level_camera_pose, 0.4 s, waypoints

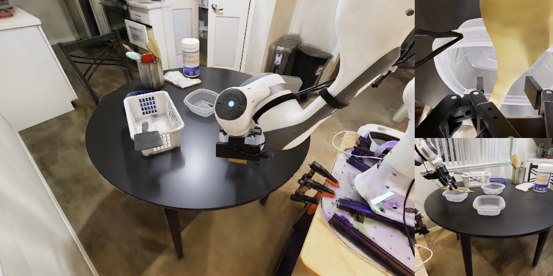R 142 483 528, 26 78 57, -96 14 25, 52. Camera 558, 1 69 72, 100 -2 0
R536621382526578557404514525052

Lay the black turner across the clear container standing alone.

R532614378525579557404513524052
